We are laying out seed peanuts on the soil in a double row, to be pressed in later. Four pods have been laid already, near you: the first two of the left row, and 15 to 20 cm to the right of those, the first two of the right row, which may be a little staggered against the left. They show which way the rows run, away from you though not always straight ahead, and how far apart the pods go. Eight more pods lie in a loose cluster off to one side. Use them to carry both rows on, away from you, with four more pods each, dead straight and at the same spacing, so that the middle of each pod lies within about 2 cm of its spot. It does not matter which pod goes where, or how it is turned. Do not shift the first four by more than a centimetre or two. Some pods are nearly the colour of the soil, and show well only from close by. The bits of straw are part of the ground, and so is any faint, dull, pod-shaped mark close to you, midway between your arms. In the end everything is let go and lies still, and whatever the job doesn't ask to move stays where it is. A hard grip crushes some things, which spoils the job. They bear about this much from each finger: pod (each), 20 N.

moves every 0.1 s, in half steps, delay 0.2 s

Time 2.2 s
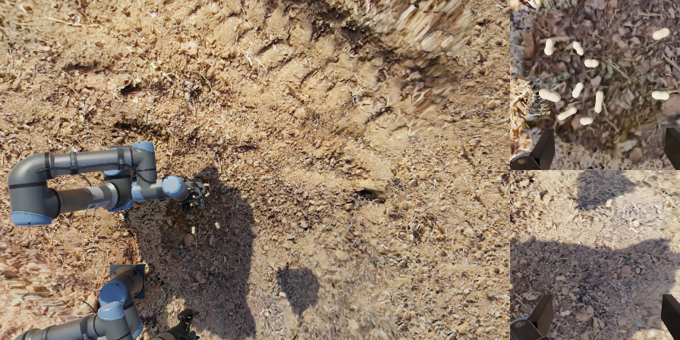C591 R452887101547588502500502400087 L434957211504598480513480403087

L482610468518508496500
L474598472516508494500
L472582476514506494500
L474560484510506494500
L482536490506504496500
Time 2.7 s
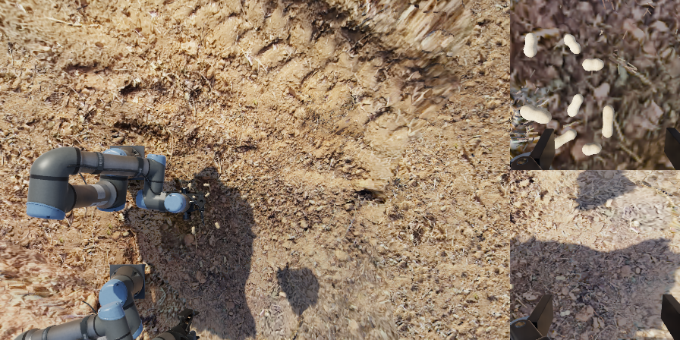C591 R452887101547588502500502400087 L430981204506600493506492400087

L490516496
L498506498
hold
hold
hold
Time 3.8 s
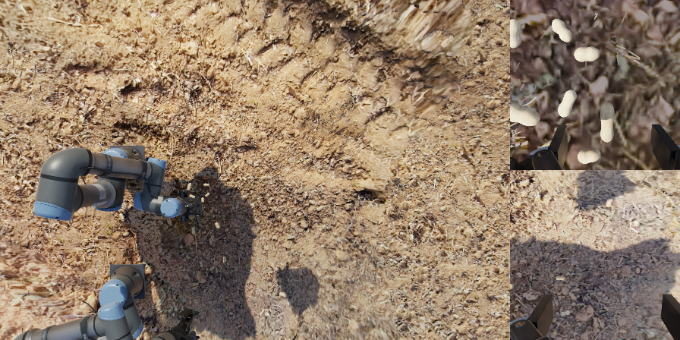C591 R452887101547588502500502400087 L428986203508600495504495400054

L498506500500500502481
L500506500500500500495
L500506500
L498506500
L498506500
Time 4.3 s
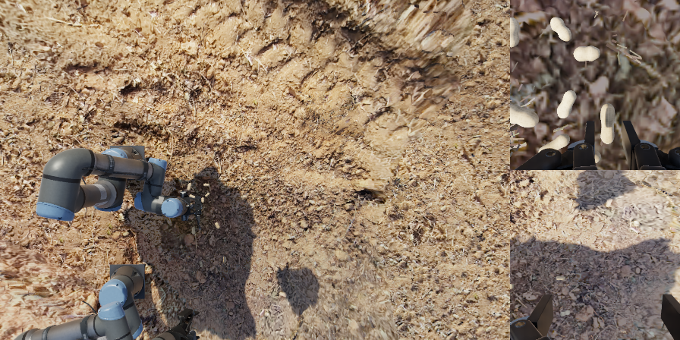C591 R452887101547588502500502400087 L428987203508600495504495400024

L498506500
L500506500
L498508500
L498508500
L498506500
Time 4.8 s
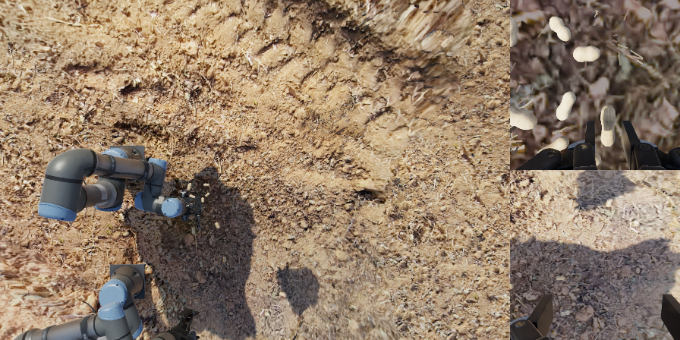C591 R452887101547588502500502400087 L428988203508600495504495400024

L500506500
L500506500
L498506500
L498506500
L498506498
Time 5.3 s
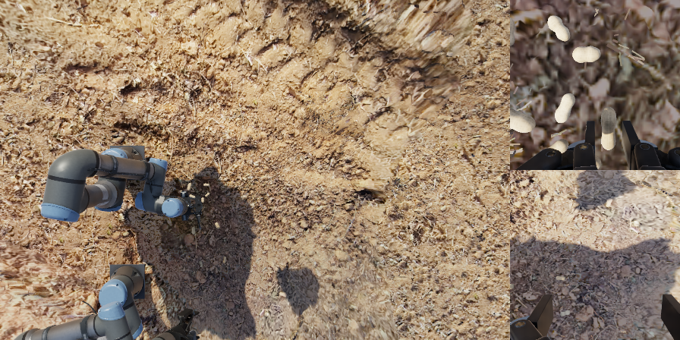C591 R452887101547588502500502400087 L428989203508600495504495400024

L498508498
L498506500
L498506500
L500506500
L500508500
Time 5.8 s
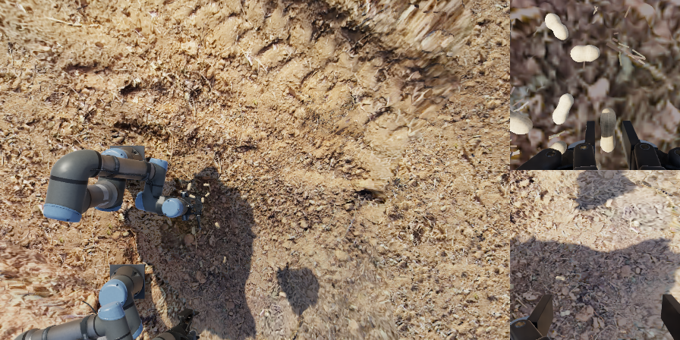C591 R452887101547588502500502400087 L428991202508600495504495400024

L500508500
L498506500
L498506500
L498506500
L498504500
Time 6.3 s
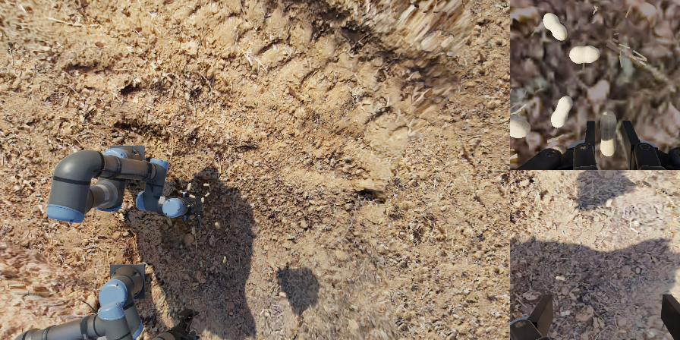C591 R452887101547588502500502400087 L428992202508600495504495400024

hold
hold
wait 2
L500500500500502502488
L500500500500502502488
L502498500500500500489
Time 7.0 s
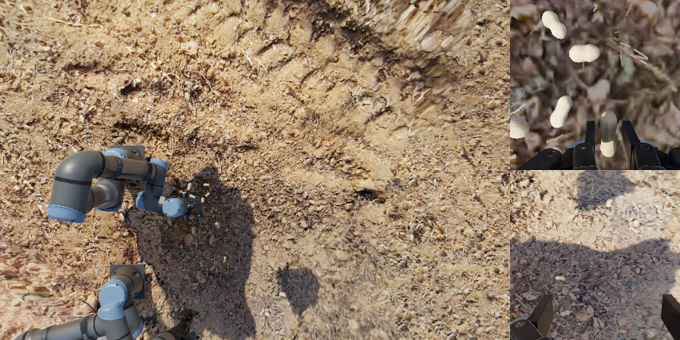C591 R452887101547588502500502400087 L428993202507600495504495400023

hold
L500482502
L498466502
L500432488
L502414474
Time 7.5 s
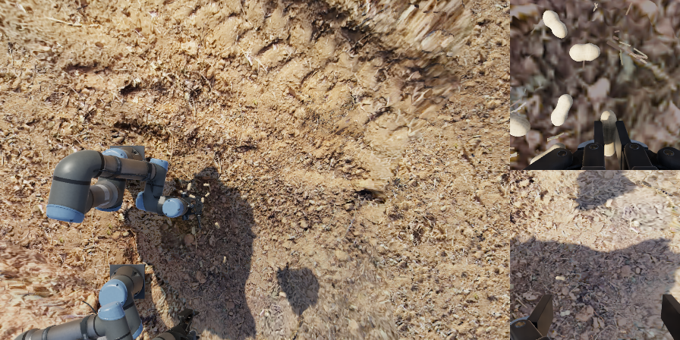C591 R452887101547588502500502400087 L428990202507600495504495400012

L502436476
L500474490
hold
hold
hold
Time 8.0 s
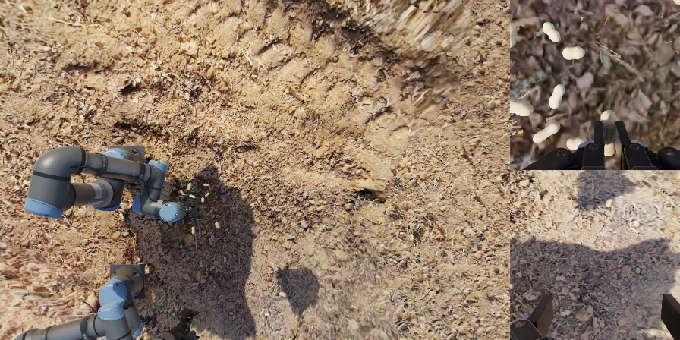C591 R452887101547588502500502400087 L428979199507600495504495400012

L508498496
L530492486500502502500
L562484468
L594480450502504502500
L620482432502502502500
L640488418502504504500
L650498404502504504500
L652510390502504504500
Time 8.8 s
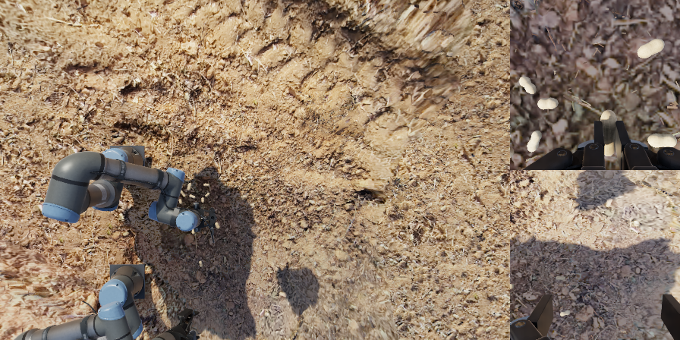C591 R452887101547588502500502400087 L450975187505600496502496400012

L650526380504504504500
L640540376504504506500
L626552376504504504500
L606560382502504504500
L588562394
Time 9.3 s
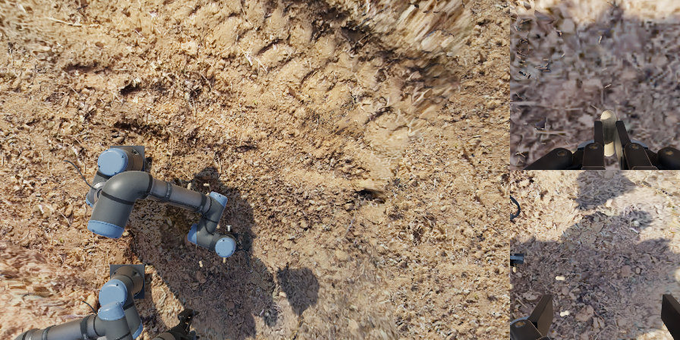C591 R452887101547588502500502400087 L483981161502600499499499400012

L566558412502502504500
L546546432
L526530456
L510514480
L502504496
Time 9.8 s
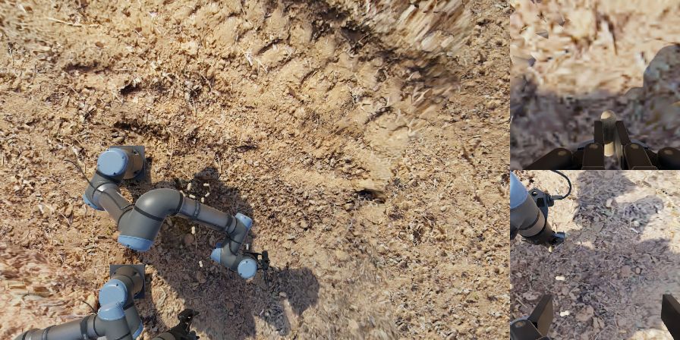C591 R452887101547588502500502400087 L498993142500600500498500400012

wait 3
L500504500
L500504500
L500506500
L500506500
L500506500
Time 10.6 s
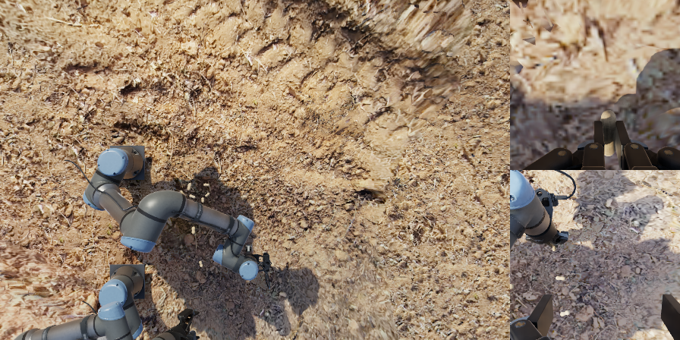C591 R452887101547588502500502400087 L498994141500600500498500400012

L500508500
L500506500
L500508500
L500506500
L500506500
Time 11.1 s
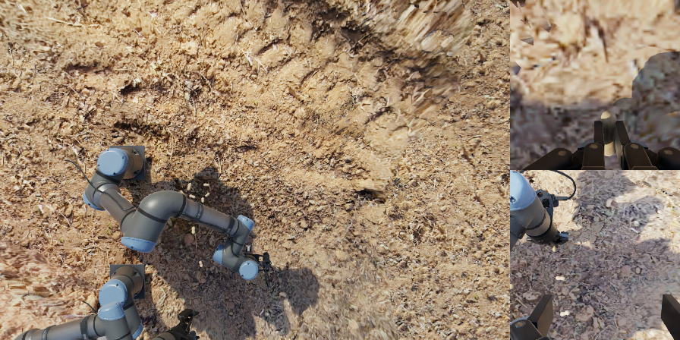C591 R452887101547588502500502400087 L498995141500600500498500400012

hold
hold
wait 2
L500500500500502500512
L500500500500502500512
L500482500500500500511
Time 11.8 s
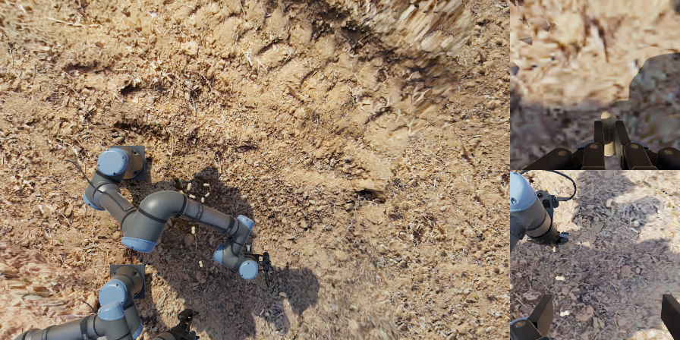C591 R452887101547588502500502400087 L498996141500600500498500400013

L500464500
L492430516
L484408532
L484430530
L494468514
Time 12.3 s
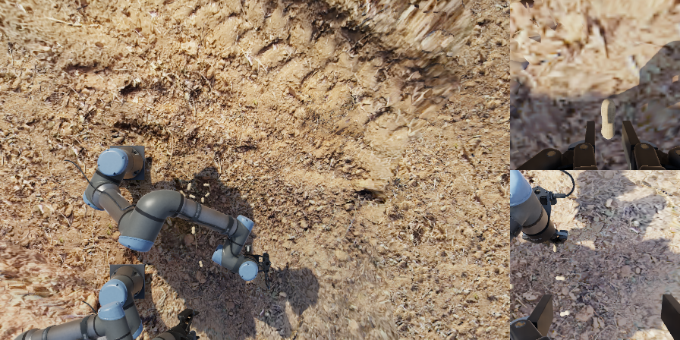C591 R452887101547588502500502400087 L496986144500600500498500400024

hold
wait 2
L500498512
L498498544500502502500
L494500590
L486500634498502504500
